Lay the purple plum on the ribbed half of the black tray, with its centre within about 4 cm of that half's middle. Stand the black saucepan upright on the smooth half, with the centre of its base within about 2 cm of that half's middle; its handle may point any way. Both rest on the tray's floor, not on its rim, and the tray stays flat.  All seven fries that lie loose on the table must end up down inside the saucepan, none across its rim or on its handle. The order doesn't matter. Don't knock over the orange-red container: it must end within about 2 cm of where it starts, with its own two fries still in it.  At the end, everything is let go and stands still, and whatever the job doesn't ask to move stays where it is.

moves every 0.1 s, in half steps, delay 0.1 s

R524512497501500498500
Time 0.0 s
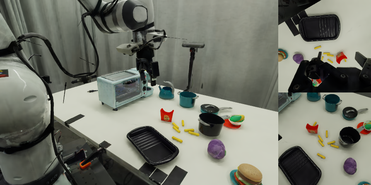C522 R510554413510599503454501589088e432443326

R550522492505500496500
R588544474503496497500
R617562457501492498500
R639576442498478501500
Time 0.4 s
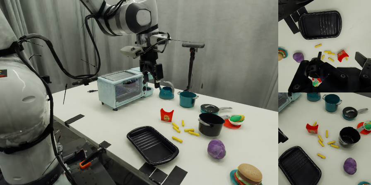C522 R518558410511599506454500589088e437444328

R649584440495466504500
R656584442493458504500
R662582448493456504500
R663584452493454506500
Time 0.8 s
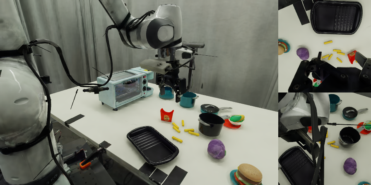C522 R538570399508600505440501580088e451446334

R664584454493452506500
R664586456495452506500
R663588458495454506500
R657592460495458506500
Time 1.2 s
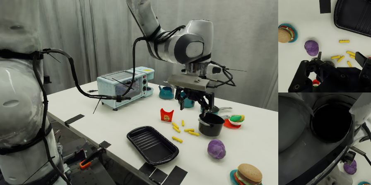C522 R557581390505600502425502566088e467451340

R651594462497462505500
R620588469498472507500
R591582475496482509500
R556552492498490507500
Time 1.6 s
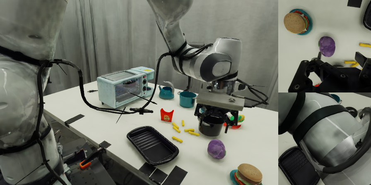C522 R575595382502600501415502553088e483462343

R534524503499494504500
R521502508
R514490506
R510488505
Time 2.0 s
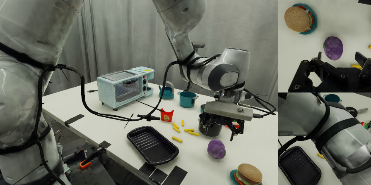C522 R580601381501600500414501551088e490467344

R507490504
R505494503
R505498503
hold
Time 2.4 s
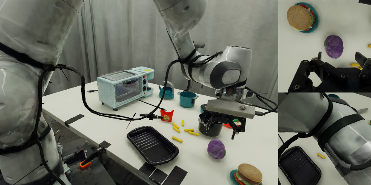C522 R580599382500600500413500550088e490467344

hold
R500504500
hold
hold
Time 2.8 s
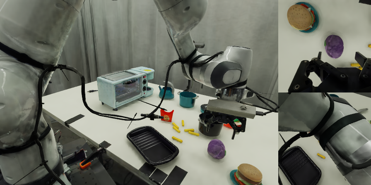C522 R581600382500600500413500549088e490468344

hold
hold
hold
R507530502501494498500
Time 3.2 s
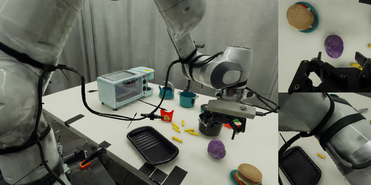C522 R581600382500600500413500550088e490468344

R514560506501488496500
R514590506501486496500
R514610506501486496500
R507598504499490498500
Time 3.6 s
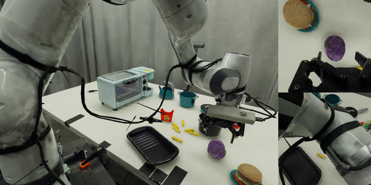C522 R581609382500600500411499545088e494472345

R504578501500494500500
R507542502
R510516505
R512500505
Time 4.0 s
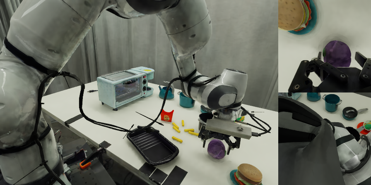C522 R580619382497600499410498543088e498478347

R512496505
R507496504
R505498503
hold
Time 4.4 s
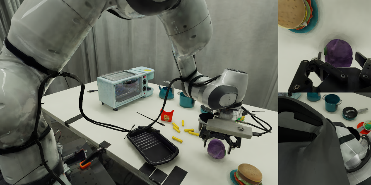C522 R581619382498600500410498543088e498478347

hold
hold
R497502497
R497502497
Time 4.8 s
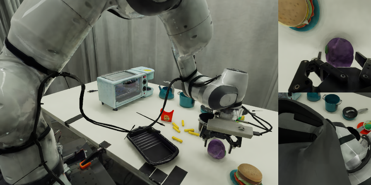C522 R582618382499600500409499542088e499478347

R495502497
R496502499
R496500499
hold
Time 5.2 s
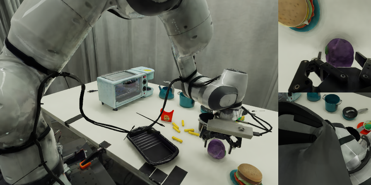C522 R581619382500600500409499542088e499478346

hold
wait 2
R500498500500502500460
R500498500500502500460
R500498500500502500460
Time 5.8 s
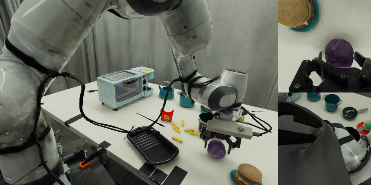C522 R581619382499600500409499542074e499478346

R500498500500502500460
R500498500500500500460
R498498501500500500460
R498498501500500500460
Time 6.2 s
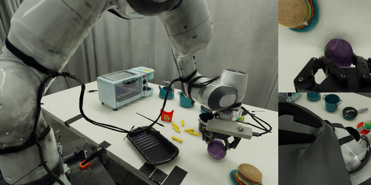C522 R581619382500600500410499543058e499478346

R498498501500500500460
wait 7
R499500498
R483478499499500502490
R465456502497500505490
R425440514497498505490
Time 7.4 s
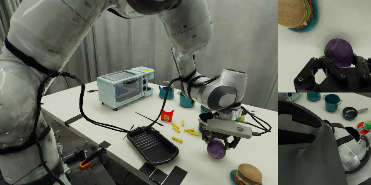C522 R580618382499600501410499543058e496476346

R386430525497496503490
R351436533497492503490
R332446537497488503490
R325460537498486501490
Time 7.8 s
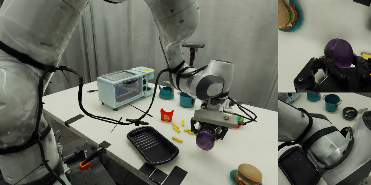C522 R563609389497600500408498540058e488467346

R329470534498486499490
R332476533498488499490
R337478533499488498490
R351482540503488495490
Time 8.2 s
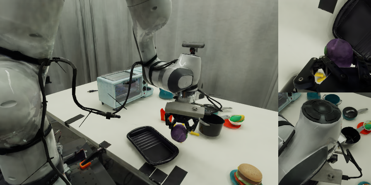C522 R537607396497600499406497533058e476458347

R363486544504488493490
R381498543506490492490
R395508541506492492490
R417522531505496494490
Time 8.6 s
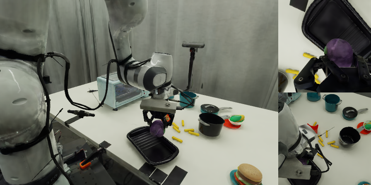C522 R516607403500600501404500527058e467454348

R434534524
R461540516
R483544513
R497546505498502501490
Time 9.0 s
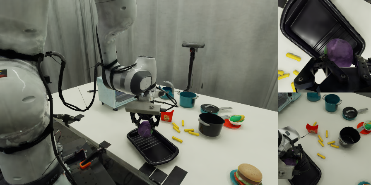C522 R506610405501600502403500525058e465454350

R503546497495502504490
R510534497
R514524504
R519514509
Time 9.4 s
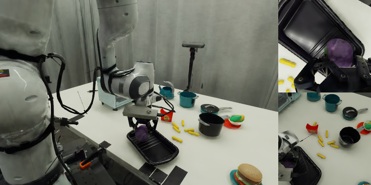C522 R503615404499600500403499526058e467456353

R520510513
R520510513
R520510513
R518510511
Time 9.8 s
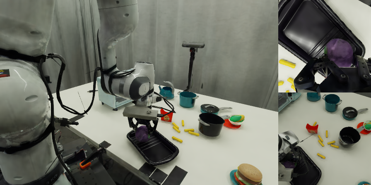C522 R504615404500600500403499526058e468456353

R513510509
R506508505
R501504502
hold
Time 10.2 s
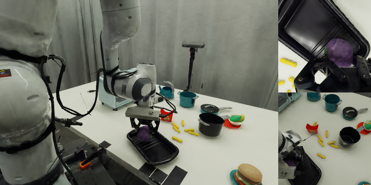C522 R506617405500600500404499526058e469457355

hold
R499496498
R499496498
R499496498
R499496498
R499496498
R499496498
R499496498
R496470493498500501525
R492444486495500504525
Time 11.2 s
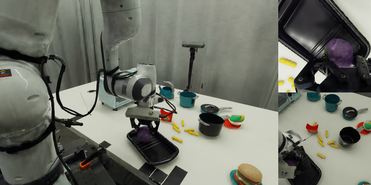C522 R506617405499600500404499526058e469457354

R513414488495502504525
R538390493497506503518
R585402498501522504509
R624424503504534505500
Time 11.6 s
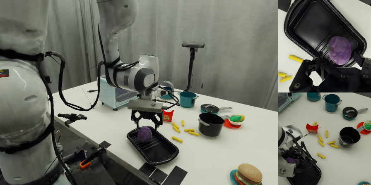C522 R512605405500600497405501531083e465453349

R648452507504542507500
R663474508503548510500
R667488516503554512500
R669496523505556511500
